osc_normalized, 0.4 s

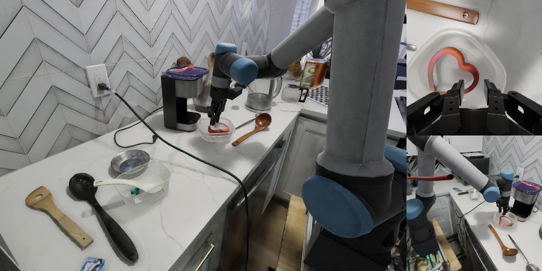R 550 -143 93, 9 1 -100, -9 100 0, 30. Camera 143 507 472, 50 -70 -52, -80 -60 3

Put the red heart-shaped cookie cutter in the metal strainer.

[0.014, 0.003, -0.130, 0.001, 0.002, -0.016, 0.29]
